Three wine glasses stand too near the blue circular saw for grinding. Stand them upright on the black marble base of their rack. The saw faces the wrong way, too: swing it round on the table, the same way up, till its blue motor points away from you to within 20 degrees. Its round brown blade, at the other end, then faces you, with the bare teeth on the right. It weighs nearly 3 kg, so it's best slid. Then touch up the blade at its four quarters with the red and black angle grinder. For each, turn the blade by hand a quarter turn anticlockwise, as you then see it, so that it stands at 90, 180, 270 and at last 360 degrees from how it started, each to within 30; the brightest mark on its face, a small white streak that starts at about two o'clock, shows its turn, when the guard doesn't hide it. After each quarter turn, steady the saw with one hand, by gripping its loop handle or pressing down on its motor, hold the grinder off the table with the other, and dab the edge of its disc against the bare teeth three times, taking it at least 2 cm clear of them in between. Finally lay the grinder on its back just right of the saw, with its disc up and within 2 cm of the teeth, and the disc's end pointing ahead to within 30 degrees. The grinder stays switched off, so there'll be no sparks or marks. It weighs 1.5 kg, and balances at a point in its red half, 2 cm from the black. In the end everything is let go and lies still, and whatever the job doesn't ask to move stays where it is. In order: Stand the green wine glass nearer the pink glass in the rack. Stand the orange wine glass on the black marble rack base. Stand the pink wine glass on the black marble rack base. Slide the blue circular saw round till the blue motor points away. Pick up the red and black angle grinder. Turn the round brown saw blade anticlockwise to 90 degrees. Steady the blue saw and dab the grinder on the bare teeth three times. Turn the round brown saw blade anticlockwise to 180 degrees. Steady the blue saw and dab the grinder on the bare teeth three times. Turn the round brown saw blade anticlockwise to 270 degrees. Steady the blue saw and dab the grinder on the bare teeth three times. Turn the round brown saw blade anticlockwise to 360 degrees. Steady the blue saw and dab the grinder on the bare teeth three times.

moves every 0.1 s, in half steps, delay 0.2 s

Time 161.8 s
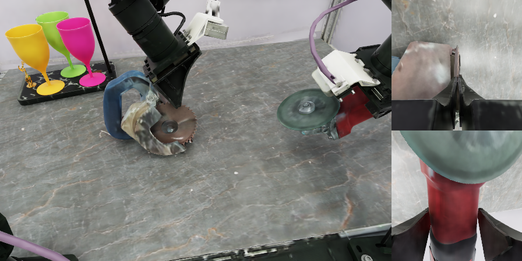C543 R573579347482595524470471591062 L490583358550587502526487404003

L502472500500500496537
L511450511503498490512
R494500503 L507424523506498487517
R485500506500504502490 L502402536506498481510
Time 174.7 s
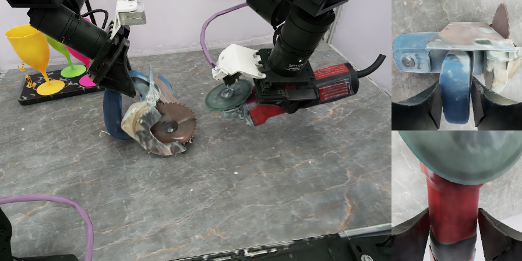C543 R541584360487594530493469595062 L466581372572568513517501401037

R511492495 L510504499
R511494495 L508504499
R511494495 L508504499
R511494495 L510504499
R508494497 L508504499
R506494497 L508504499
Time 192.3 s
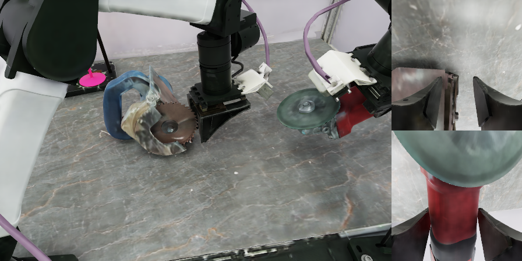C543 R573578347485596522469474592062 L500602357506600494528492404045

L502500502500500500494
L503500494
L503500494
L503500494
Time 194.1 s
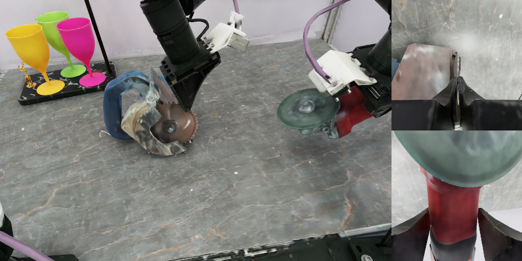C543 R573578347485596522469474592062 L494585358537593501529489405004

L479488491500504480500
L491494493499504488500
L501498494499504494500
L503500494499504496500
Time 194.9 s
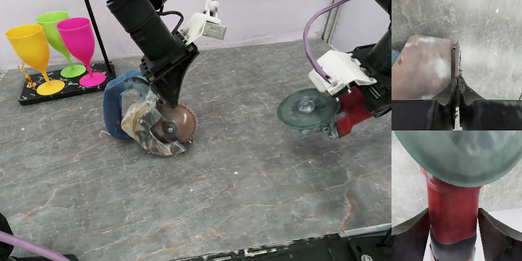C543 R573578347485596522469474592062 L488582358547588502529487405004

L503498494499502496537
L503498494498500498537
L502474500500500496536
L501454508503498494511
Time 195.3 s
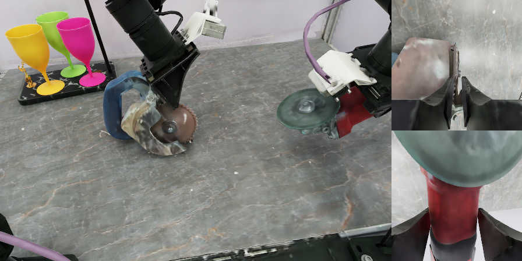C543 R573578347485596522469474592062 L489582357549587501527486405026

R492500503502502500490 L493430521503496492517
R485500506502504500490 L487406537507496489510
R479500509502506500490 L478396546510496487507
R482500512502508500490 L480428532507498491500
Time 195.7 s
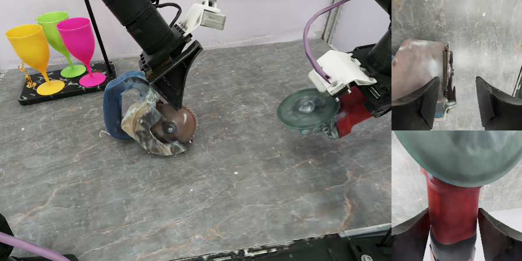C543 R573578347485596522469474592062 L489578355552586498525483405052

R473500521504514500490 L460456529509502491508
R460500531506518501490 L443476535511506489508
R451500538506520501490 L430476546516508488505
R444496543507522505490 L421488551522510487511
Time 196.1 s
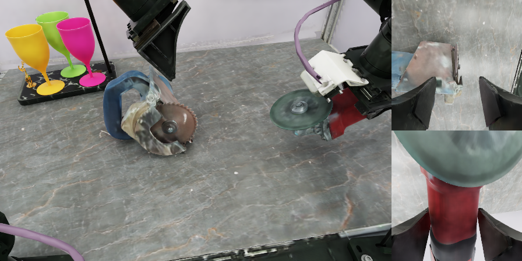C543 R569579346485596522471475592062 L486565361559580502526484405064

R446490548511526505490 L424500547526516485511
R448490548512528503490 L424510543530520482508
R465490540510524499490 L445512534526518487500
R455494541510528501490 L464532534524516489500
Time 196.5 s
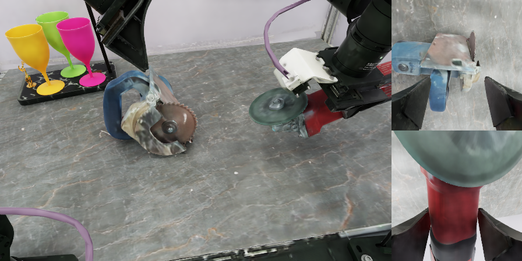C543 R560580350484596522476474594062 L474563367566575507524488404077

R448494544510530501490 L484548534524514489500
R457492539510526499490 L490548531519512492500
R457492541512524501490 L496548534517506494500
R467490538514522500490 L504540537517504496500
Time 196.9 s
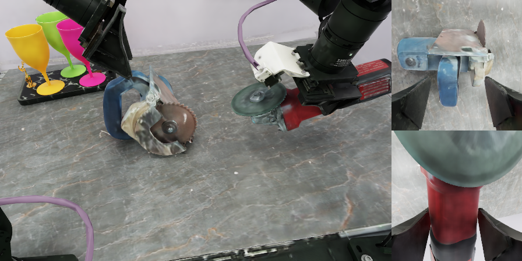C543 R552580353484596524485474595062 L468568369572570507517492402077

R473490535512522498490 L508548529512502498500
R476492533511520495490 L509546527510502499500
R480492532511518495490 L509540527510502501500
R491492527511514495490 L505528527510500501500
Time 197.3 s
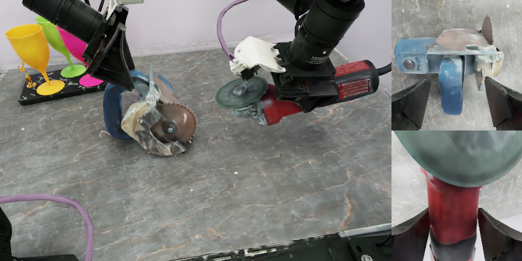C543 R546580356484595526491472596062 L468573370574567508516495401077

R495492526511512495490 L502528520508500501487
R497494522511508493490 L501528512504500502487
R495494522509508491490 L499528506504500502491
R491496523509506491490 L499524506
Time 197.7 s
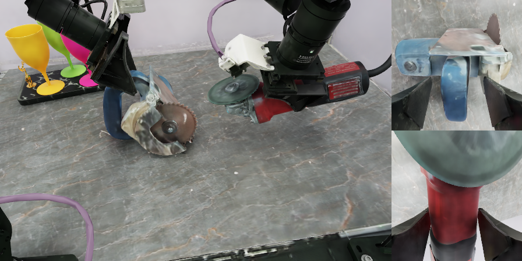C543 R542580357484595527495472596062 L468577371574566510516498401069

R491494523509506493490 L499522506
R497492522509506493490 L501512510506500503486
R502492520509506493490 L500506514508500503486
R506492519509506493490 L500504514508500503490
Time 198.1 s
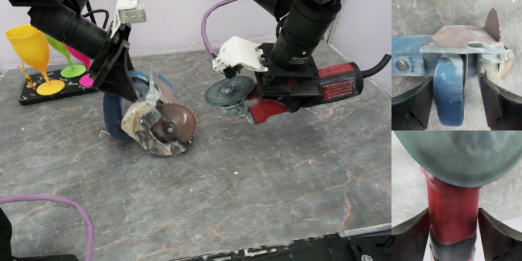C543 R540581358485595527495472596062 L468581370574567509515496401063

R506492517509506493490 L501504512506500503500
R506492517509506493490 L501506512
R506492517509506493490 L501506512
R506492515509504493490 L501506510504500502460
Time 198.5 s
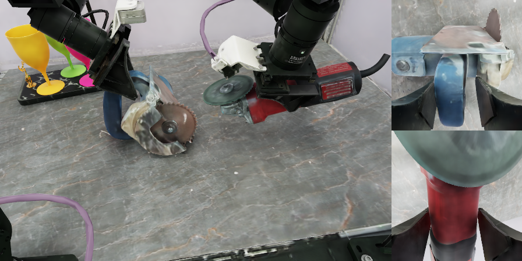C543 R540581358485595527495472596062 L468580370574566510515497401051

R506494513509504495490 L499506508504500502460
R505494509506502497490 L500508502500500502461
R503496504 L500508498498500502464
L500508498498500502464
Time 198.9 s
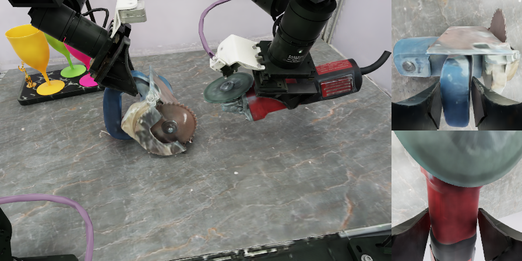C543 R540580360487595530496470595062 L468580372574566512515500401038

L500508498498500502464
L500510498
L500510498
L500510498
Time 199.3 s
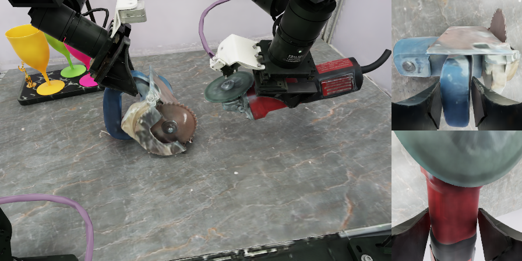C543 R541580360488594531497469595062 L468580372574566512515500401038

L500510498
L500510500
L500510500
L500510500
L500510500
L500510500
L500510498
R496504500498498498490 L500510500
R492506501 L500510500
R486510502496496498490 L500510498
R483514504495494495490 L500510500
R483518504495494495490 L500510500
R484520502493494495490 L500510500
R486520500493494495490 L500510500
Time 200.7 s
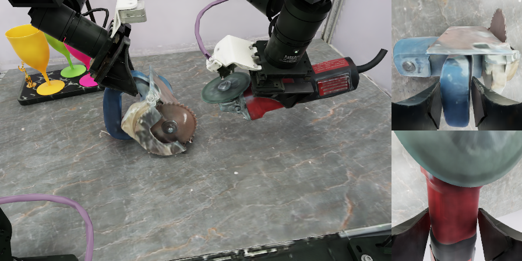C543 R539581360488595530495469595062 L468580372574566512515500401038

R488516501493494495490 L500510498
R488516501495494495490 L500510498
R486516500495494495490 L500510498
R488514499495494495490 L500510500
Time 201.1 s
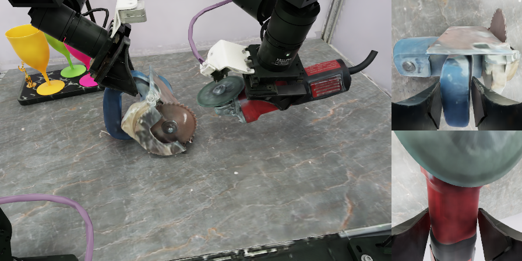C543 R537582361489595529493470595062 L468580372574566512515500401038

R488516499493494495490 L500510500
R488516499493494495490 L500510500
R492514499495494495490 L500510500
R490516497493494495490 L500510498
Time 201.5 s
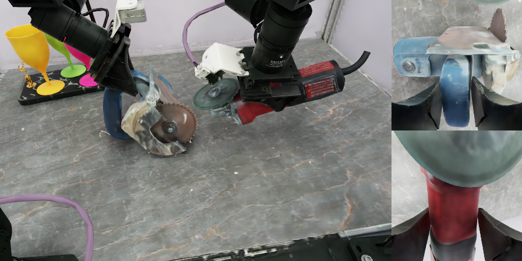C543 R534583361489595528491471595062 L468580372574566512515500401038

R488516497493494493490 L500510500
R491516495493494493490 L500510500
R489518495493494493490 L500510498
R489522489491492493490 L500510500
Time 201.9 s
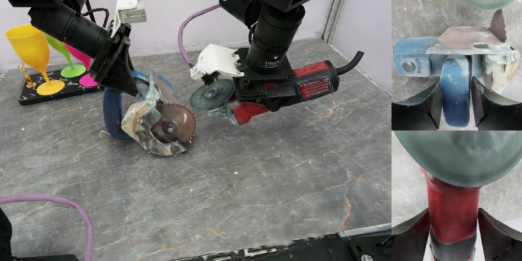C543 R532584362489595528490471595062 L468580372574566512515500401038

R500500500500500500490 L500510500
R500500500 L500510500
L500510500
R502502496 L500510498
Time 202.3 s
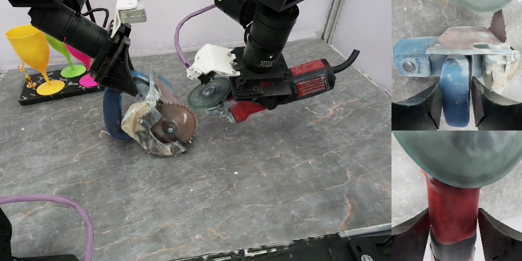C543 R531584364490595529490470595062 L468580372574566512515500401038

R517494492500502500490 L500510498
R527488491500504502490 L500510500
R537484491502506502490 L500510500
R538482489502506502490 L500510498
R542482487502506502490 L500510498
